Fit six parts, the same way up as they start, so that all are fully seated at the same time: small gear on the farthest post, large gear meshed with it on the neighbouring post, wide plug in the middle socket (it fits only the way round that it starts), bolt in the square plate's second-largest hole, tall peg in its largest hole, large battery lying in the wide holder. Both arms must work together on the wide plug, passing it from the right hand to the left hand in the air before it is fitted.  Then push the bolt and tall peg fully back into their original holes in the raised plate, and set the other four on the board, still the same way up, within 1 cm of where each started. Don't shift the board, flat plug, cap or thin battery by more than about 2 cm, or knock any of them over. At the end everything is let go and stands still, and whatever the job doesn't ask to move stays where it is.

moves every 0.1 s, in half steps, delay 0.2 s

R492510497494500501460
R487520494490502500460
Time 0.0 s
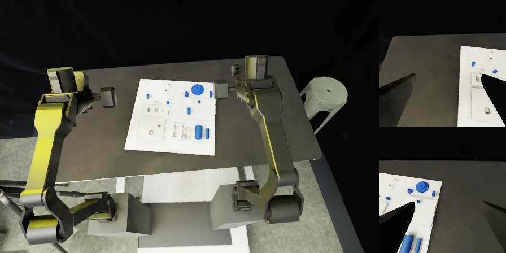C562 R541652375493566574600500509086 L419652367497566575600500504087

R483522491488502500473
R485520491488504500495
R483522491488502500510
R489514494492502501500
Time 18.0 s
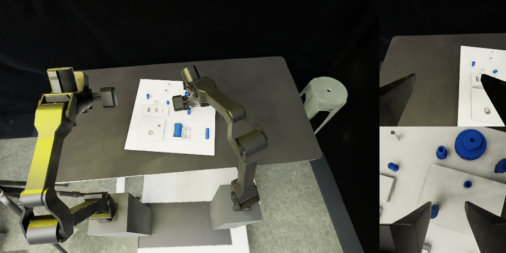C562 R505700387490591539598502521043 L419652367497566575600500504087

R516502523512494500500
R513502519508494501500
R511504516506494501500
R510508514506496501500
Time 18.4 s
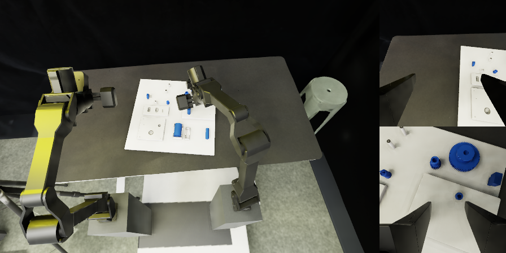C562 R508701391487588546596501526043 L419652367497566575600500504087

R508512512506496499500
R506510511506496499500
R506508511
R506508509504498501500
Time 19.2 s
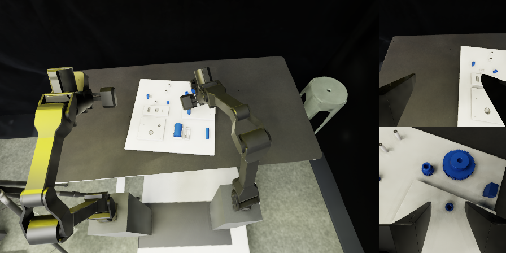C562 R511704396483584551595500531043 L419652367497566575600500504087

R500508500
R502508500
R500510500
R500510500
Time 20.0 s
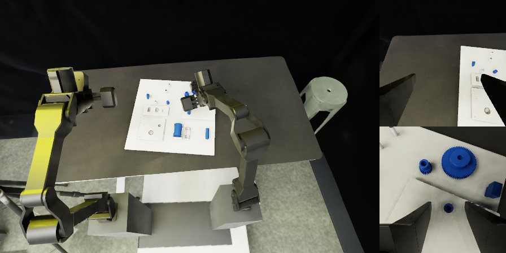C562 R511708396483584552595500531043 L419652367497566575600500504087

R500510500
R502506500
R500502500
R500500500
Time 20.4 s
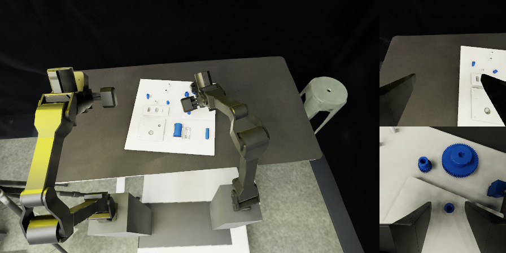C562 R511709396483584552595500532043 L419652367497566575600500504087

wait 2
R500500500500500500495
R500500500500498500495
R500500500500498500493
R502500500500500500493
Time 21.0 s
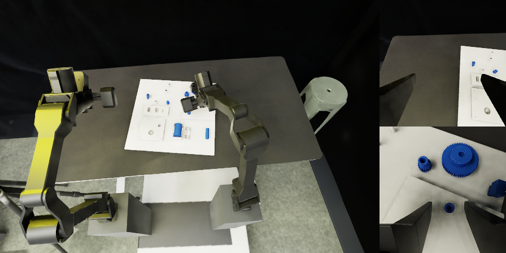C562 R511709396483584552595499532034 L419652367497566575600500504087

R500500500500500500493
R500500500500500500493
R500500500500500500493
R500500500500500500493
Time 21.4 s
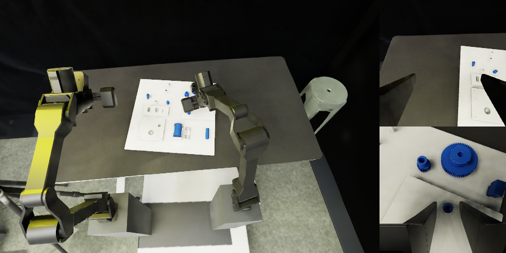C562 R511709396483584552595499532022 L419652367497566575600500504087

R500500500500500500494
R500500500500500500493
R500500500500500500495
R500500500500500500495
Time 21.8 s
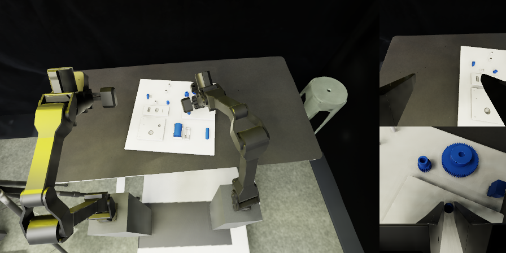C562 R511709396483584552595499532011 L419652367497566575600500504087

R500500500500500500495
R500500500500500500495
R500500500500500500495
R500500500500500500495
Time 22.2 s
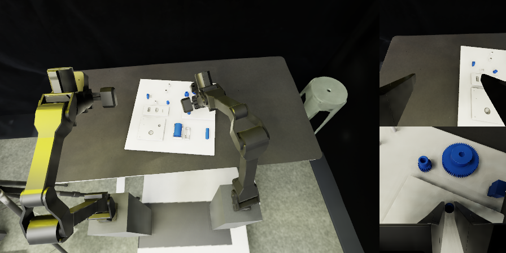C562 R511709396483584551595499532009 L419652367497566575600500504087

R500500500500500500506
hold
hold
hold
R500484500500500500490
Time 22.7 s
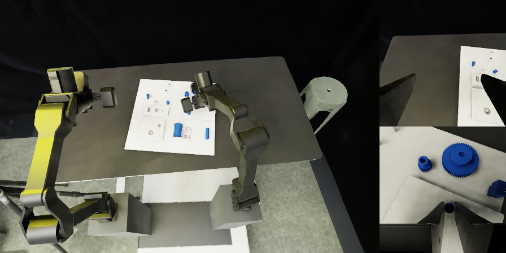C562 R511709396483584551595499532009 L419652367497566575600500504087

R500468498
R484460489498496500492
R469464480498492500492
R465478480498490498492
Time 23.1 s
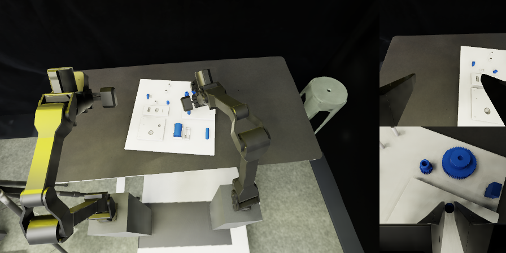C562 R511706396483584551595500533009 L419652367497566575600500504087

R473490483496492497492
R476496486496494497492
R474496485498494500492
R474496485498492500492
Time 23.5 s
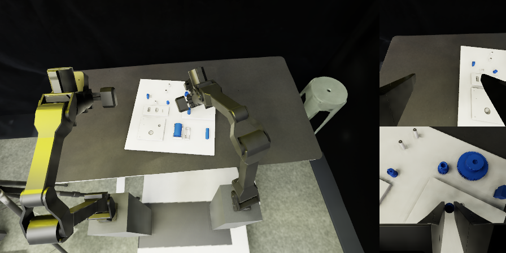C562 R504702392481586548592499539009 L419652367497566575600500504087

R474494485498492498492
R480494488498494498492
R480496486498494500492
R476496486498494500492
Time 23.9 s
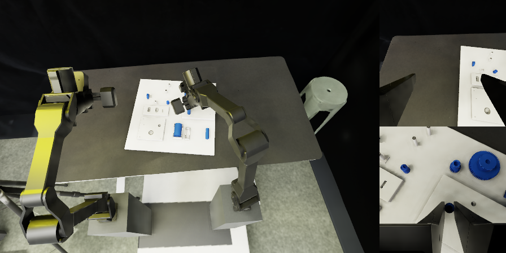C562 R499701389479587545590499543009 L419652367497566575600500504087

R474498485498492498492
R472498485498492498492
R475500483496492499492
R475500483496492499492
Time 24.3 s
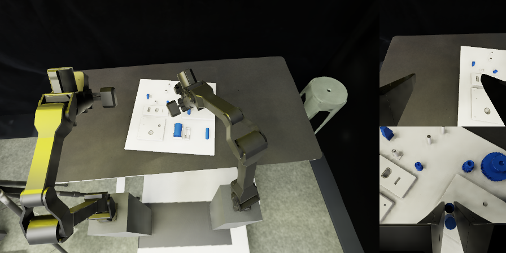C562 R495701386478587544588499547009 L419652367497566575600500504087

R474498485498492500492
R483500491
R483498491498496498492
R478498488498494498492
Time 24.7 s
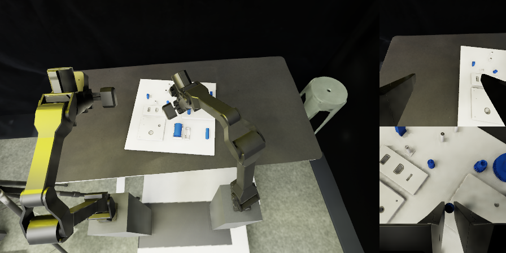C562 R491701384477588541586499551009 L419652367497566575600500504087

R472500485498492498492
R475502483498494500492
R475500483498494500492
R476500486496492497492
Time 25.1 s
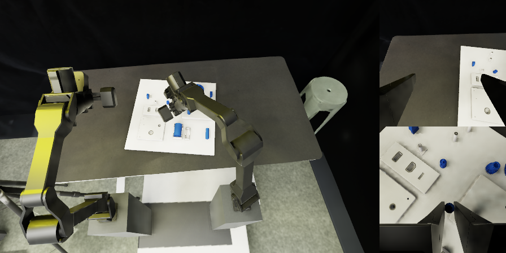C562 R486701381476589538583499555009 L419652367497566575600500504087

R474500485496492497492
R483500491
R484502489500496500492
R480502488498494500492
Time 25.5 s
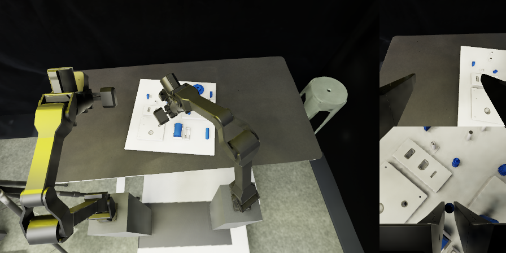C562 R481701378476590535581499559009 L419652367497566575600500504087

R474504485496492497492
R474504485498492498492
R475504483498494500492
R476502484498494500492
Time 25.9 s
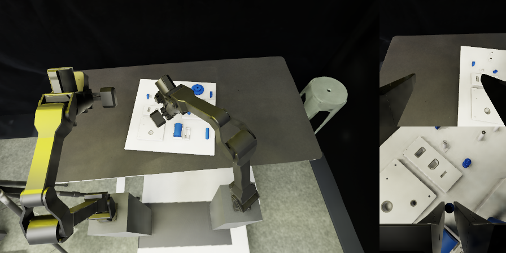C562 R478701376475591533579499562009 L419652367497566575600500504087

R478502486498494498492
R483502491498496498492
R485506491498496500492
R485506493498496500492
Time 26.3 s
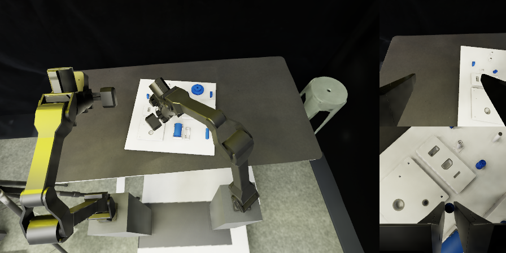C562 R473702372474591531576499565009 L419652367497566575600500504087

R485508491
R485506491498496500492
R489506492
R491504494500496500492
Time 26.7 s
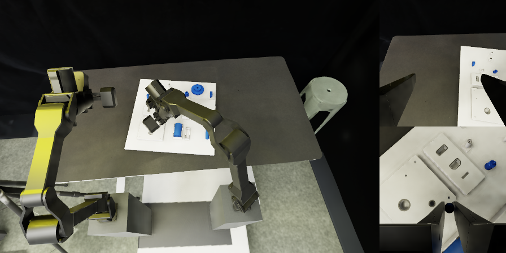C562 R470703371475592530574499567009 L419652367497566575600500504087

R491504494
R491506494500496500492
R493504495
R494504497498498498492
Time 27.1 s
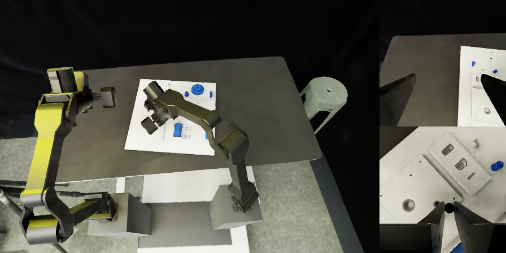C562 R469704370474592529573499568009 L419652367497566575600500504087

R493504495
R491504496
R491504496500498500492
R493504495498496500492
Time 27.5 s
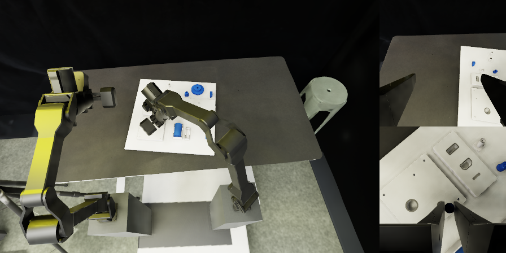C562 R467705369474593528572499570009 L419652367497566575600500504087

R492504497
R493504495
R493504495500498500492
R494502497
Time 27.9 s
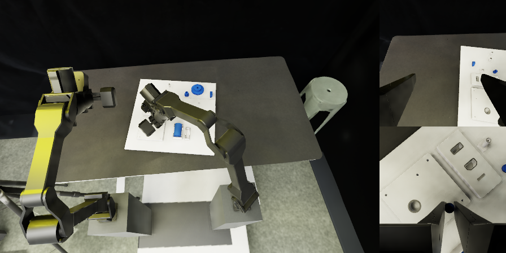C562 R466706368474593527571499570009 L419652367497566575600500504087

hold
hold
hold
hold
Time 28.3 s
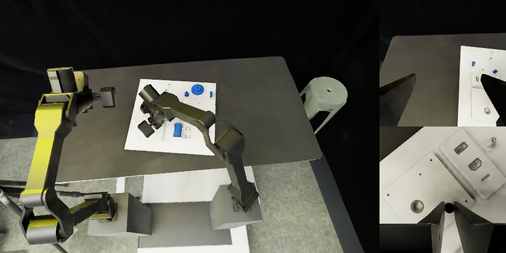C562 R465706368474593527570499571009 L419652367497566575600500504087

R500502500
R498508498498498500492
R500508498
R498508498
R500506500
R500504500
R500502502
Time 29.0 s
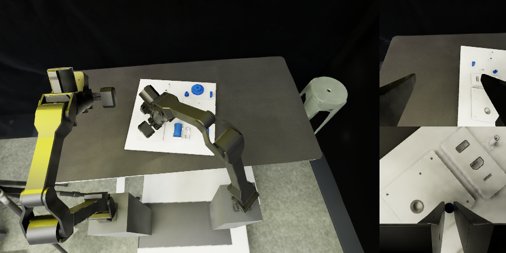C562 R465708367474593526570500572009 L419652367497566575600500504087

R500504502
R498504500502500500492
R498502500506500503492
R500502498507500505492
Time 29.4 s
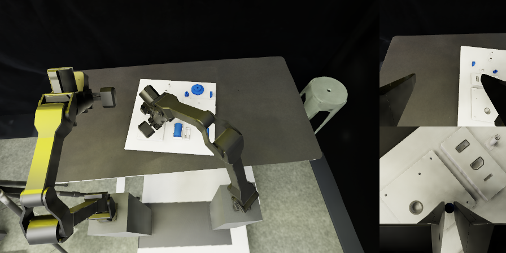C562 R465708368474593526570500572009 L419652367497566575600500504087

R501500496508500510492
R502500498510500510492
R502502498510500510492
R502502498510500510492
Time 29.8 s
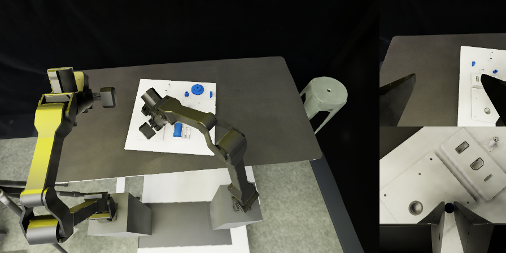C562 R465709367470590530570499572009 L419652367497566575600500504087

R503502496510500512492
R502504498509498508492
R500506498505498505492
R500506498
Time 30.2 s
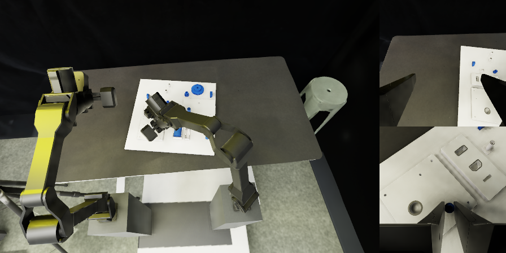C562 R465709367463585537570499572009 L419652367497566575600500504087

R500508500
R500504500
hold
hold
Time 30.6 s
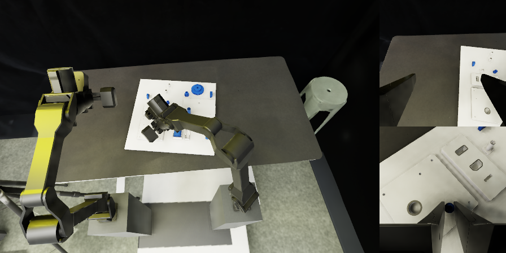C562 R465710367462584538570499572009 L419652367497566575600500504087

hold
R500502500500500500524
R502500500500500500524
R500500500500500500521
hold
R502476500
R504452501
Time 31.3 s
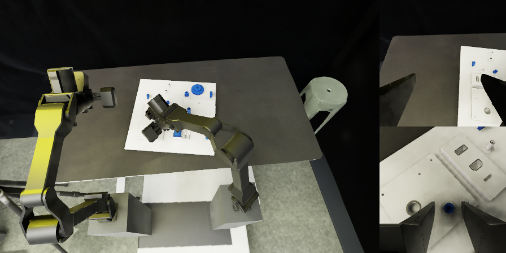C562 R465710367462584538570499572033 L419652367497566575600500504087

R528438513500508500500
R554442526500516500500
R550464525500514500500
R534484514500510500500
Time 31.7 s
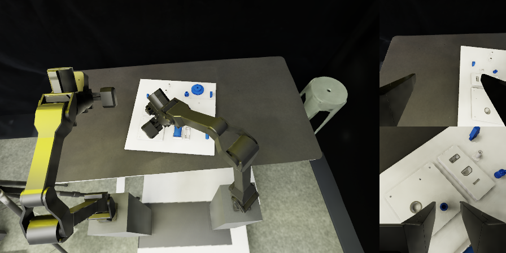C562 R469702369463584539572499570032 L419652367497566575600500504087

R526492513502508500500
R528494513500508500500
R528494513500508500500
R528492513500508500500
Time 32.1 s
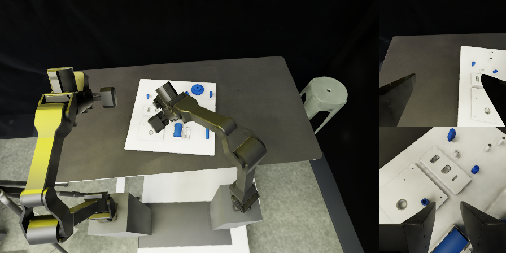C562 R476698372466584541576499565032 L419652367497566575600500504087

R528492513500508500500
R521492510
R521496510500506500500
R524498512502506502500
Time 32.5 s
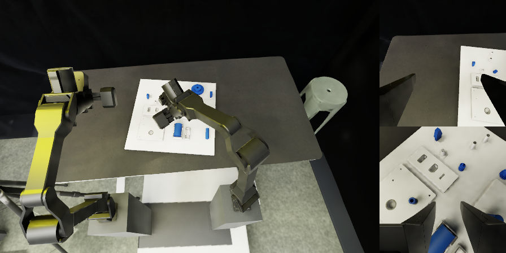C562 R481697375468585543580499560032 L419652367497566575600500504087

R528500513502508502500
R530500513500508500500
R526498513500508500500
R526498513500508500500
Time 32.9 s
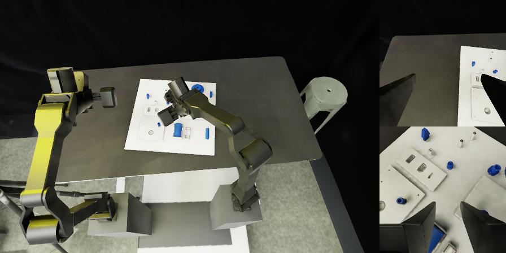C562 R486697377470584545583500556032 L419652367497566575600500504087

R528498513500508500500
R521500510
R519504509500506500500
R523506510500506500500
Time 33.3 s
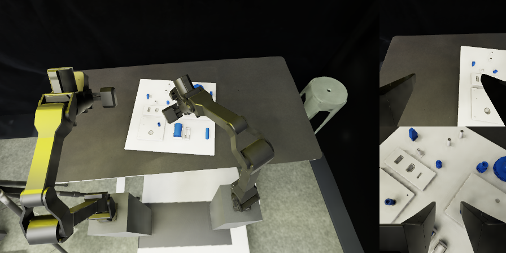C562 R492697380473584546586500552032 L419652367497566575600500504087

R525508510500506500500
R525508510500506500500
R520504512502506500500
R517504509
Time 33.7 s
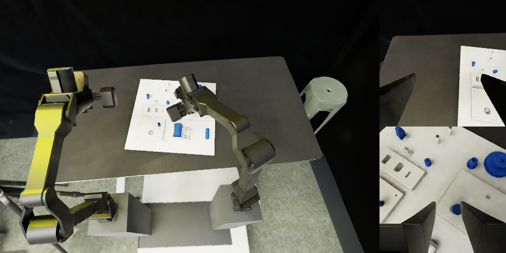C562 R496698381474585547588500548032 L419652367497566575600500504087

R509510506500504500500
R504514501
R502516500
R502514502
